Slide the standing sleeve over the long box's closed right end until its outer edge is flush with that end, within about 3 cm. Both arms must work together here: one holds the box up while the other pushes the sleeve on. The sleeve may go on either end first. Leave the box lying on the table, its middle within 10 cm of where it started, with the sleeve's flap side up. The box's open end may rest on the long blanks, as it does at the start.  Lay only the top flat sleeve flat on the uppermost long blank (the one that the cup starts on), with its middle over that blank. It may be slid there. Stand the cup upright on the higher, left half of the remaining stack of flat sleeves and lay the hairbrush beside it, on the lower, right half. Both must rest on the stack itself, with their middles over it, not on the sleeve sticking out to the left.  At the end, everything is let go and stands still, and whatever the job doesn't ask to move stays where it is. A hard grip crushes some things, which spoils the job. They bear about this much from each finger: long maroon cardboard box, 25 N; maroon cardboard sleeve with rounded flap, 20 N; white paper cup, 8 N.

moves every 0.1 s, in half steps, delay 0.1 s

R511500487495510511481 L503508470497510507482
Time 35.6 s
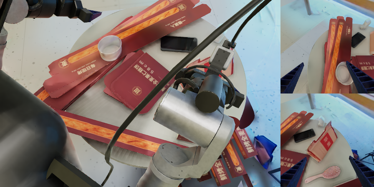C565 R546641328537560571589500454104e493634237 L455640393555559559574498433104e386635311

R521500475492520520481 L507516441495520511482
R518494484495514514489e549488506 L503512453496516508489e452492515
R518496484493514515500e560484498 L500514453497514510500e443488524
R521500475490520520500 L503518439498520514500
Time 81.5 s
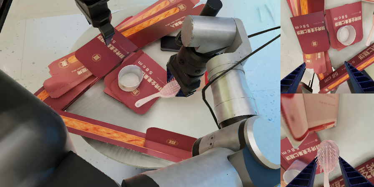C565 R522674335487599507551512415052e535597269 L466637360505600504559501419096e402563368

R464524549506466501500
R467528546504466502500
R467530543504468502500
R478538528503484500500
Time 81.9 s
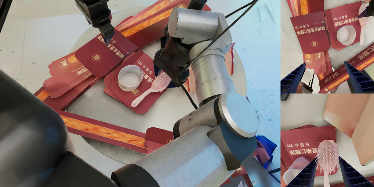C565 R514679344483598507571517432052e527597279 L466637360505600504559501419096e402563368

R486546518
R497538507
R497524502
R501510502500500500515
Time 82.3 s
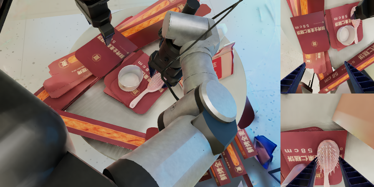C565 R511686347483598507574518435052e521599284 L466637360505600504559501419096e402563368

R498504501500500500515
R498502501500500500510
hold
hold
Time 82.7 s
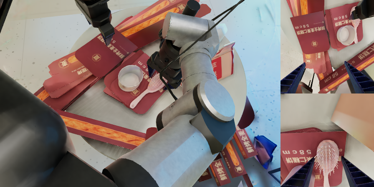C565 R511687347483598507574517435066e521599284 L466637360505600504559501419096e402563368

hold
R506464498
R511428495
R517410490
R514412485
R517416476e537484469
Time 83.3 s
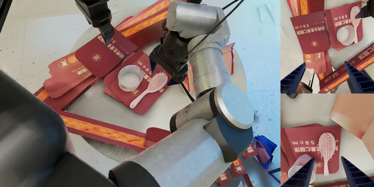C565 R514674345483598506574517435066e527595280 L466637360505600504559501419096e402563368

R516418471e537484466
R517422466
R517422463
R509452479
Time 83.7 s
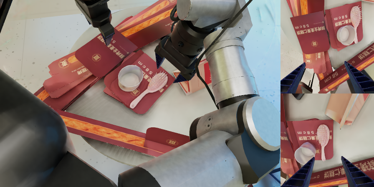C565 R517657338483598506574517435066e534591274 L466637360505600504559501419096e402563368

R504486495
hold
hold
hold
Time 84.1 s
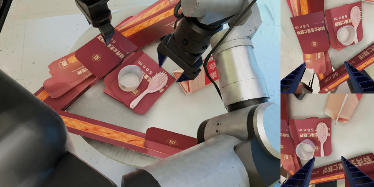C565 R518653337483598507574518435066e537589272 L466637360505600504559501419096e402563368

hold
hold
hold
hold
